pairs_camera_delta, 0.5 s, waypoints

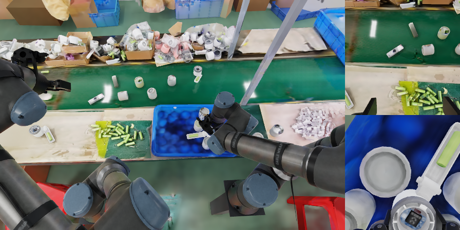R 222 94 1015, 2 51 86, -62 -67 41, 56. L -444 -97 708, -1 4 100, 100 -6 2, 87. Camera 975, -2 -51 -86

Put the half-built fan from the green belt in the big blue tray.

R: position x=+0 y=+0 z=+1 rotation rx=+0.0 ry=+0.1 rz=+0.0 grip=+15 | L: grip=+1
